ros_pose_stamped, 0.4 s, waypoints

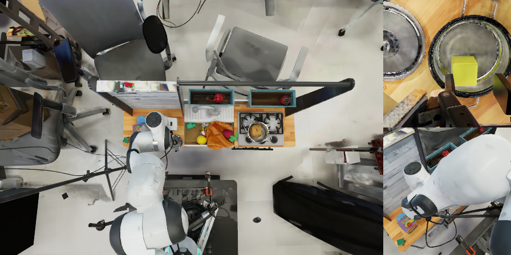R 636 148 191, 0 0 -100, 69 72 0, 43. Camera 528 -16 1308, 10 0 -99, 4 -100 0
pose: {position: {x: 0.6357, y: 0.1484, z: 0.1911}, orientation: {x: 0.371, y: 0.928, z: -0.001, w: 0.001}}
gripper: {position: 0.0425}

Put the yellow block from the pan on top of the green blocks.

pose: {position: {x: 0.6343, y: 0.1530, z: 0.1416}, orientation: {x: 0.390, y: 0.921, z: 0.000, w: 0.002}}
gripper: {position: 0.0424}
